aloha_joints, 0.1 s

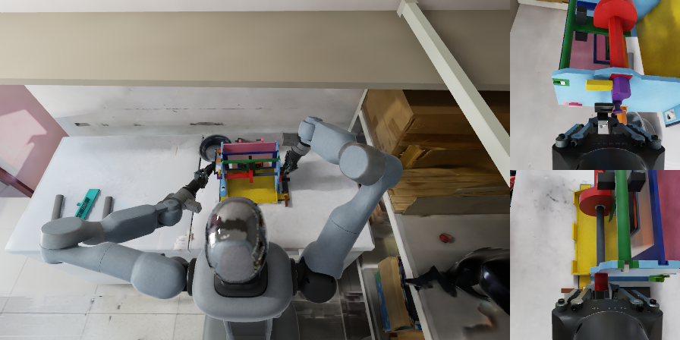R joints -95 -70 45 92 81 -3 -55, 490 -162 175, 1 26 -97, 100 5 2, 22. L joints -56 -15 119 -126 -2 19 -27, 526 163 181, 87 -47 -13, -15 0 -99, 16. Camera -174 -43 1177, 56 1 -83, 1 -100 -1
[-0.980, -0.268, 2.072, -2.200, -0.026, 0.329, -0.479, 0.15, -1.650, -1.213, 0.786, 1.599, 1.414, -0.051, -0.953, 0.21]

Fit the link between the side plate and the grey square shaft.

[-0.928, -0.298, 2.073, -2.183, -0.008, 0.353, -0.562, 0.00, -1.650, -1.213, 0.786, 1.599, 1.414, -0.051, -0.953, 0.00]
